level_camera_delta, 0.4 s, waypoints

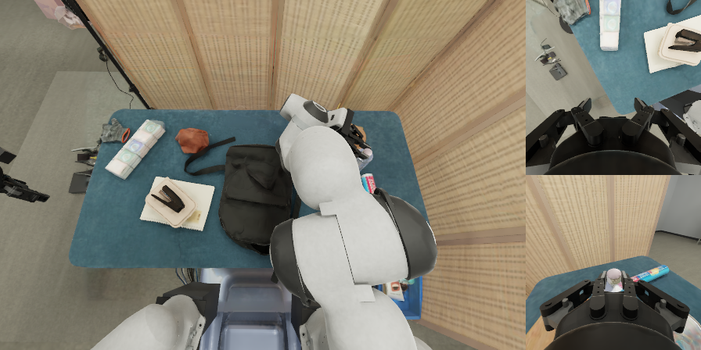R 363 656 341, 87 36 -33, -36 2 -93, 29. L -656 584 170, 0 100 0, 90 0 -43, 85. Camera 835, 1 93 36, 100 -1 0

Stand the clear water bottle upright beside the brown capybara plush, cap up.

R500501499499500500533 L500500500
